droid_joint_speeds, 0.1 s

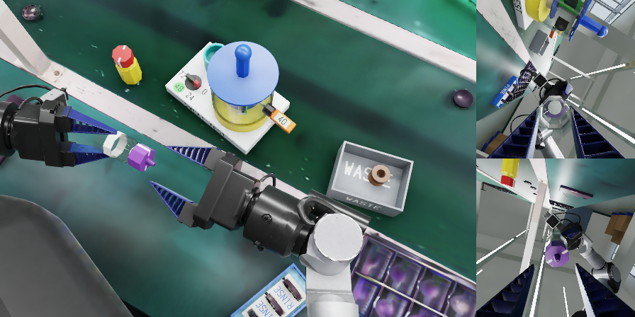R joints -40 -19 44 -75 -121 64 -22, 238 167 198, -33 93 -15, -89 -36 -29, 60. L joints 44 34 15 -106 142 64 88, 201 262 186, 72 -68 -15, 43 27 86, 42. Camera 188 -68 869, 21 24 -95, 75 -66 0

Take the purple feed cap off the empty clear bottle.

[0.01, 0.27, 0.09, 0.11, 0.11, -0.17, -0.13, 0.49, 0.00, 0.00, 0.00, 0.00, 0.00, -0.01, 0.00, 0.71]
